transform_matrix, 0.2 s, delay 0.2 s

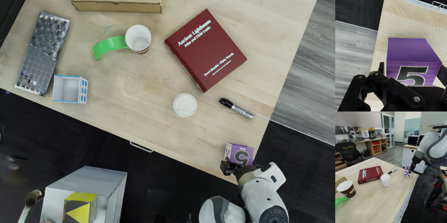R 468 42 63, 26 2 -97, -7 100 0, 87. Camera 552 320 1026, 4 1 -100, 21 -98 0
matrix: -0.964 -0.070 0.256 0.468 -0.067 0.998 0.019 0.042 -0.257 0.001 -0.966 0.063; gripper: 0.087

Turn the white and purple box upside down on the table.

matrix: -0.964 -0.070 0.257 0.469 -0.067 0.998 0.019 0.042 -0.258 0.001 -0.966 0.063; gripper: 0.081
